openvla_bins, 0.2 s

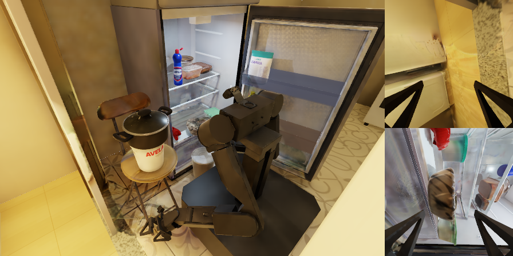R 94 26 1394, -56 -45 70, 0 -84 -54, 99. L -201 503 904, -82 57 6, 48 62 62, 99. Camera 1224, 0 -83 -56

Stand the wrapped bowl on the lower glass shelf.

129 131 130 135 125 132 255 128 128 128 128 128 128 254
